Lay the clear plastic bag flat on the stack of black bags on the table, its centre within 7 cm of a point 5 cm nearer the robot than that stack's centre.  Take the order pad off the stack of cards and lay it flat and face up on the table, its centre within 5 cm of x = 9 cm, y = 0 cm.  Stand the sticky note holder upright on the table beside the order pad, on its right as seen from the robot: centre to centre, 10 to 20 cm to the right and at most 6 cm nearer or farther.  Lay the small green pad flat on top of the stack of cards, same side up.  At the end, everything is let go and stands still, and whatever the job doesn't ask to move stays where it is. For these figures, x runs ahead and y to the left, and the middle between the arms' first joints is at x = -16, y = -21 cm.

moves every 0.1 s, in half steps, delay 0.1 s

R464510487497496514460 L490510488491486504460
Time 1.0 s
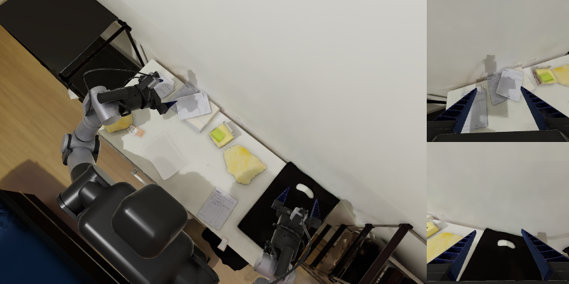C576 R581789276543525587590496456104e515801170 L459791377569557545554501416104e374794323

R428522473495492530460 L482518476482470509460
R406528460493488537460 L481520468480466511460
R394530456492488541461 L479522468478464510476e488452534
R397532453492488543474 L479522468477464512489e487438540
R399532453492488543490 L476526465477466516500
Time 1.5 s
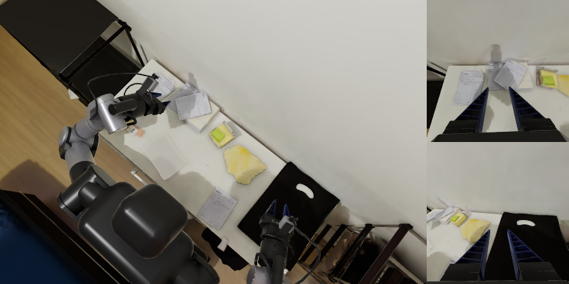C576 R559796268524540588590524465036e510798162 L454797371550571551578490438048e374788328

R403534450492488545500 L480524466477464512500
R403534450492488545500 L479522468477464512500e490410541
R403534450492490545500 L476524467477464514500e489398539
R397534451492488545500 L473524471477462514500
R394534456492488545500 L475524469477464514500
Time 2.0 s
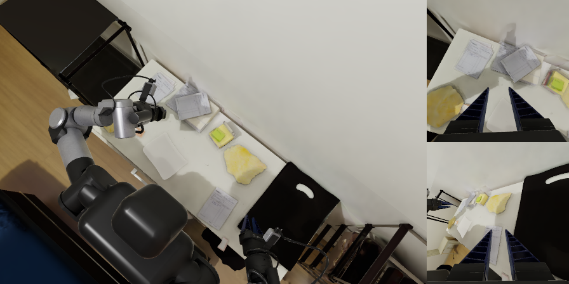C576 R528805254490550586574561473031e497793154 L447804361520588544596490475047e375768338

R391534462492488545500 L475524469477462512500e515434519
R386534469493488548500 L475524471477462512500e516444515
R383534475493488548500 L475522471477462512500
R379534486493486548500 L475522469475462512500
R377534496494486546500 L476524467475462512500e515476507
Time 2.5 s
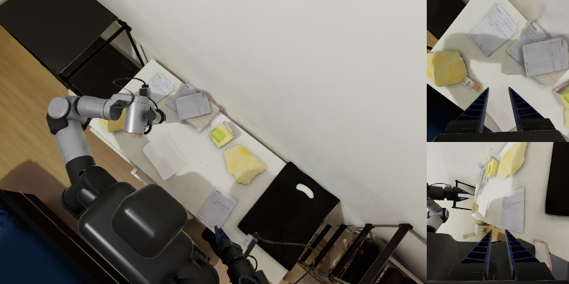C576 R501813247463546581549583475031e484791151 L441810352499596528600498509047e379757342

R386530502492490541500 L475524469475460512500e511480506
R393526505493490537500 L475524469475460512500
R418518505497492528500 L475528469481458513500
R440512505498494520500 L478534465485458514500
R469508502498498510500 L489542474508470510500e508492503
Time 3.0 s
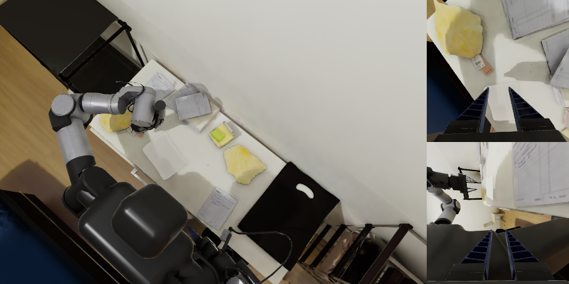C576 R474820248442534574522594474031e474792153 L434818342481598502586515549047e383756344

R492502501 L497546485531482506500e517492505
L499534492538496505500
L505526493534502504500
L505520497526502505500
L503514496518504503500e529490507
